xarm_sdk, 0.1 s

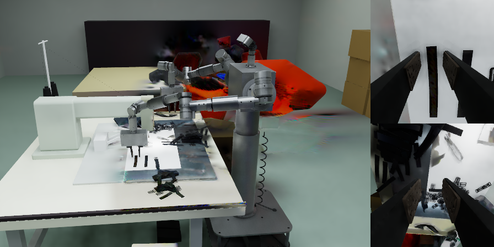R 381 -314 171, -1 0 -100, 99 15 -1, 30. L 617 33 20, -1 -25 -97, -100 2 1, 34. Camera 504 1777 839, -9 -93 -34, -99 10 0
right.set_servo_cartesian([380.7, -313.7, 171.0, -179.7, 0.0, 98.7])
right.set_gripper_position(325)
left.set_servo_cartesian([617.0, 33.5, 19.8, 179.5, -14.3, -91.1])
left.set_gripper_position(366)

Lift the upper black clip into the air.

right.set_servo_cartesian([381.0, -313.6, 170.9, -179.7, 0.0, 98.7])
right.set_gripper_position(323)
left.set_servo_cartesian([616.5, 35.2, 23.9, 179.5, -14.2, -91.1])
left.set_gripper_position(367)
